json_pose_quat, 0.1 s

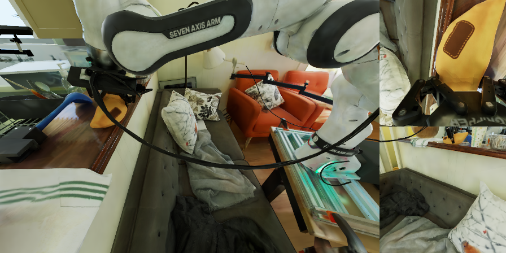R 849 162 764, 36 -12 -93, 83 49 26, 70. Camera 484 483 992, 18 -76 -62, -97 -25 3
{"arm": {"position": [0.849, 0.162, 0.764], "rotation": [0.189, 0.501, 0.843, 0.043], "gripper": 0.070}}

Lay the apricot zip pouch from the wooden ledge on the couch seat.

{"arm": {"position": [0.817, 0.162, 0.814], "rotation": [0.189, 0.503, 0.842, 0.043], "gripper": 0.029}}
